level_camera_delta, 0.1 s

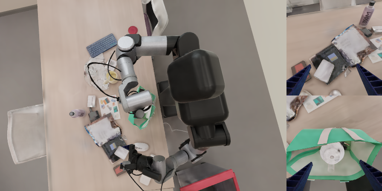R -25 801 25, -6 100 0, 21 1 98, 103. L -135 869 -312, -82 57 5, 7 2 100, 103. Camera 1094, 0 100 10, 100 0 0

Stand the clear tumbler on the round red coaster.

R512499485501503496500
